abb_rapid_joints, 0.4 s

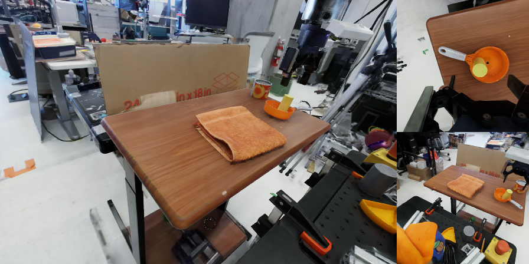R joints -8 19 -9 -122 4 141 -12, 548 -168 97, 0 1 -100, 14 99 1, 89. Camera 278 426 255, 63 -56 -53, -60 -79 13
MoveAbsJ [-8.4,19.0,-8.9,-121.7,3.5,140.5,-12.0], vmax, fine, tool0;
g_MoveTo 88.8;

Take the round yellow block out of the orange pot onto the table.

MoveAbsJ [-8.1,23.1,-8.7,-122.3,4.0,145.6,-11.7], vmax, fine, tool0;
g_MoveTo 80.9;
